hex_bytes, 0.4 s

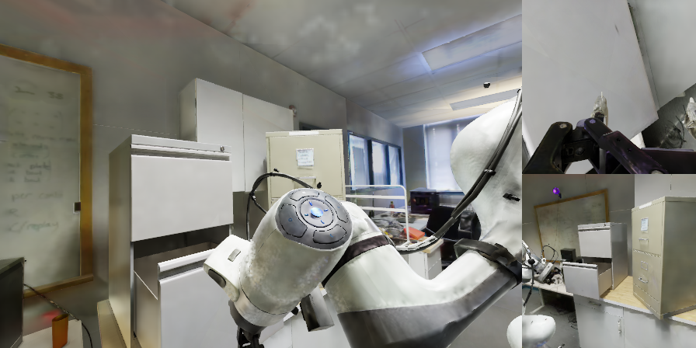R -57 273 415, -32 70 63, 21 71 -68, 70. Camera 682, 0 -5 100, 100 4 0

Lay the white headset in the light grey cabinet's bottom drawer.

B28C1386D4599F7A4D5FB
